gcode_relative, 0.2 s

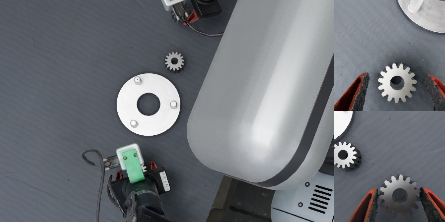R 293 -231 71, 33 31 -89, 69 -72 0, 42. L 259 111 33, 30 -37 -88, -78 -63 0, 58. Camera 189 119 960, 6 -16 -99, -93 -36 0

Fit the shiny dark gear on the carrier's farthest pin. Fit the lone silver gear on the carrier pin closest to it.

T1 G91 G1 X0.0 Y0.0 Z0.0 A0.0 B0.0 C0.0 S30.1
T2 G91 G1 X1.6 Y0.3 Z-8.6 A0.0 B0.0 C0.0 S56.3
